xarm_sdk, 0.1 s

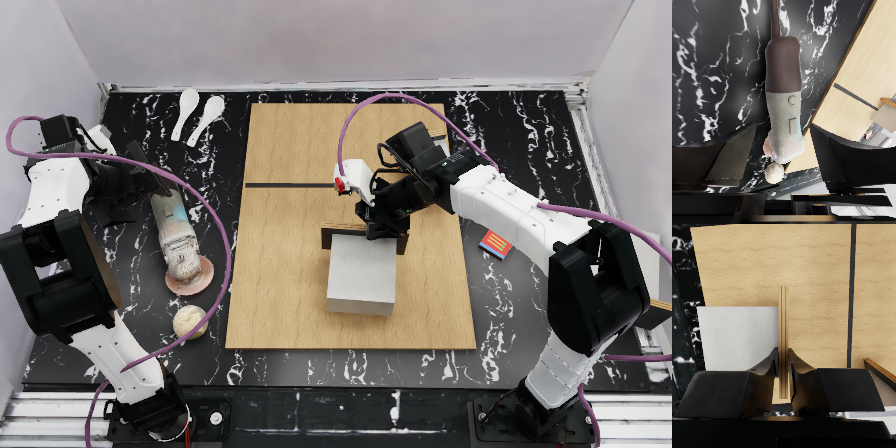R 305 -32 122, 6 66 -75, 100 -8 2, 13. L 375 387 97, 48 -21 -85, 38 -82 42, 86. Camera -185 28 953, 51 0 -86, 0 -100 0
right.set_servo_cartesian([305.0, -31.8, 121.8, 178.6, -41.3, 86.6])
right.set_gripper_position(122)
left.set_servo_cartesian([375.4, 386.6, 96.9, 153.6, -18.5, 33.6])
left.set_gripper_position(805)

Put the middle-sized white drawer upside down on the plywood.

right.set_servo_cartesian([302.2, -32.1, 91.2, 179.4, -40.6, 85.8])
right.set_gripper_position(0)
left.set_servo_cartesian([375.5, 368.2, 64.6, 155.1, -7.7, 29.4])
